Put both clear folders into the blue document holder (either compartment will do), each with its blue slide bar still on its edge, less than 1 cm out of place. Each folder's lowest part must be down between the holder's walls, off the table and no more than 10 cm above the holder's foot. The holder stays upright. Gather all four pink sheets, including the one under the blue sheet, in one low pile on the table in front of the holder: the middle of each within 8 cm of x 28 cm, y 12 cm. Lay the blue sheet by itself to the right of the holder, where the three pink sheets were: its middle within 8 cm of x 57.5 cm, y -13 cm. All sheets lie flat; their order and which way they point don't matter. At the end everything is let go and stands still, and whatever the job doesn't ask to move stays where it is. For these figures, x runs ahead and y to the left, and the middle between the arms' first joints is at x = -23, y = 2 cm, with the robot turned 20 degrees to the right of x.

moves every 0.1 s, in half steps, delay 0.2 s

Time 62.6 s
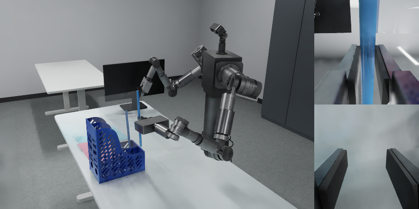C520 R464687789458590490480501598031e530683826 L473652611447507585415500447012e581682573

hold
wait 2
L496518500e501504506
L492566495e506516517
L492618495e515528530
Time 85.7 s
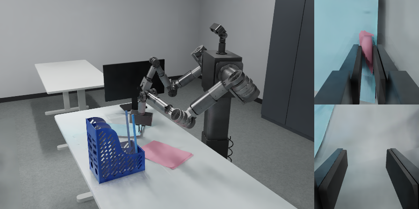C520 R464687789458590490480501598031e530683826 L471722716493595532598512484009e528658632

L543508488502536500493e501502472
L533506491502526500493e500502478
L519504494502516500493e499500486
L507502495500506500493e501500494
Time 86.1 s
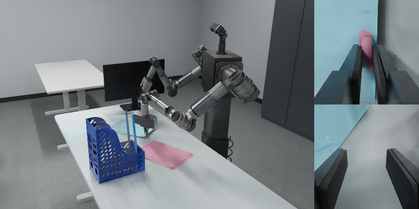C520 R464687789458590490480501598031e530683826 L481724714504594534589513456009e528658626

hold
hold
hold
hold
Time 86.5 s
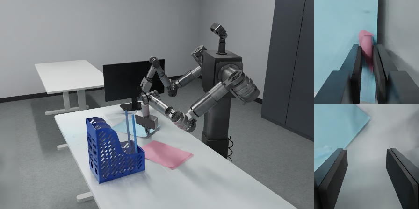C520 R464687789458590490480501598031e530683826 L483724713505594534587513452009e528658625

L500500500500500500519
L500500500500500500519
L500500500500500500508
hold
hold
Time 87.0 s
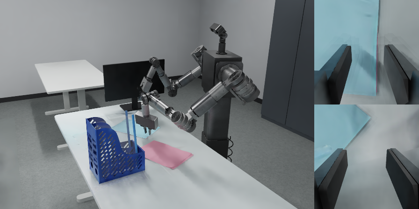C520 R464687789458590490480501598031e530683826 L483724713505594534587513452027e528658625

hold
hold
hold
hold
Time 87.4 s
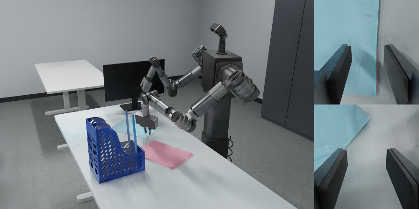C520 R464687789458590490480501598031e530683826 L483724713505594534587513452027e528658626

hold
L502508502488502501500e497494528
L504514500466504502500e496482580
L507506507461504504500e496478592
L505498515484504502500e499486550
L503496510
hold
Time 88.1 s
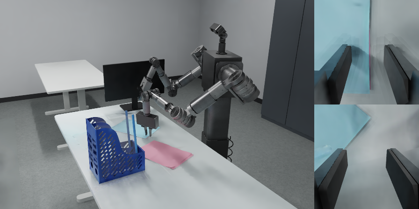C520 R464687789458590490480501598031e530683826 L484727713505599515586504449027e528656637

hold
hold
L500500500500500500481
L500500500500500500481
L500500500500500500495
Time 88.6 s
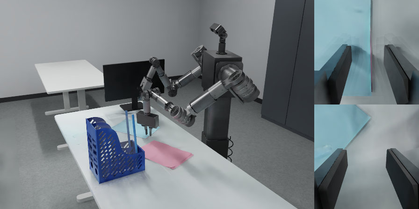C520 R464687789458590490480501598031e530683826 L484726713505599514585503448027e528656638

hold
hold
hold
hold
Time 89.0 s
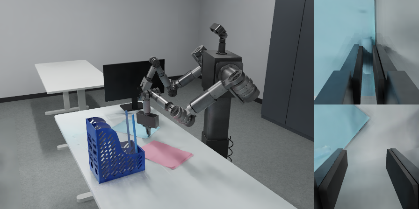C520 R464687789458590490480501598031e530683826 L484726713505599514585503448008e528656638

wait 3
L500500500500500500508
L500500500500500500508
hold
hold
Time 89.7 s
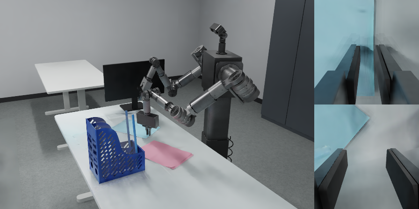C520 R464687789458590490480501598031e530683826 L484726713505599514585503448014e528656638

hold
hold
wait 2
L500502500500500500493e511516511
L500500500500500500493e511516511
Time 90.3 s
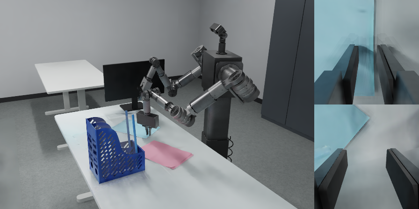C520 R464687789458590490480501598031e530683826 L484726713505599514585503448015e528656639

L505502507
hold
hold
hold
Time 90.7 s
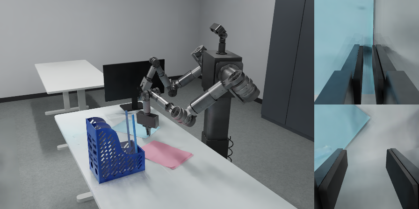C520 R464687789458590490480501598031e530683826 L484726713505599514585504448007e529657639

hold
hold
hold
hold
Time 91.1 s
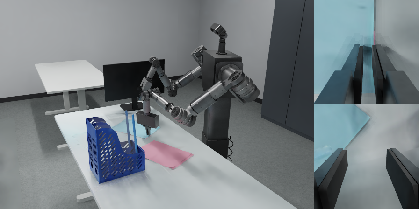C520 R464687789458590490480501598031e530683826 L484726713504599514585504448007e529657639

L500500500500500500509
L500500500500500500509
hold
hold
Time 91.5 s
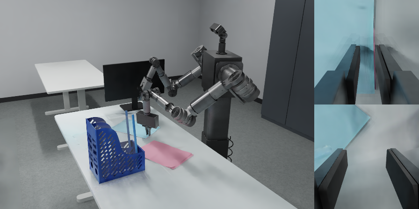C520 R464687789458590490480501598031e530683826 L484726713504599514585504448014e529657640

hold
hold
hold
L500502500
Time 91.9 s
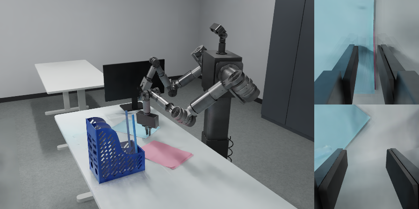C520 R464687789458590490480501598031e530683826 L484726713504599514585504448015e529658640

L500502500500500500492e511514511
L500500500500500500492e511514509
L503502506
hold
hold
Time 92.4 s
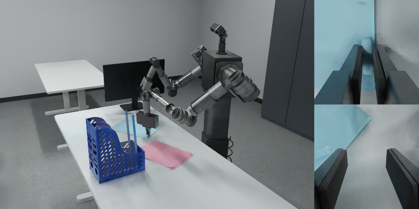C520 R464687789458590490480501598031e530683826 L484727713504599514585504448008e530659641

hold
hold
hold
hold
